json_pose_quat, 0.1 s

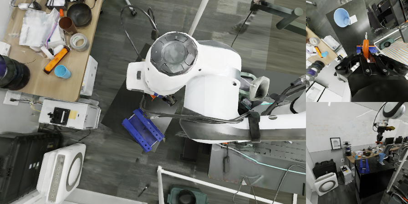R 518 22 318, 4 -2 -100, -80 60 -4, 19. Camera 513 133 906, 3 -12 -99, -98 -21 0
{"arm": {"position": [0.518, 0.022, 0.318], "rotation": [0.013, -0.446, 0.895, -0.016], "gripper": 0.019}}

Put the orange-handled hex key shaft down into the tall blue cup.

{"arm": {"position": [0.519, -0.008, 0.319], "rotation": [0.021, -0.445, 0.895, -0.001], "gripper": 0.000}}
